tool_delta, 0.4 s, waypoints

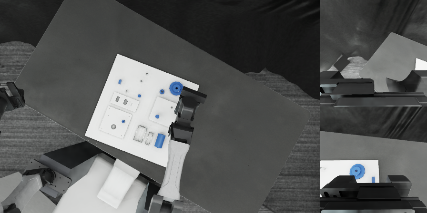R 111 1148 57, 24 77 59, 93 -1 -37, 28. L -528 973 91, -10 67 73, 99 3 11, 74. Camera 1194, 0 100 5, 100 0 0

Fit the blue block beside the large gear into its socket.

R504503495501502499499 L500500500500500500500
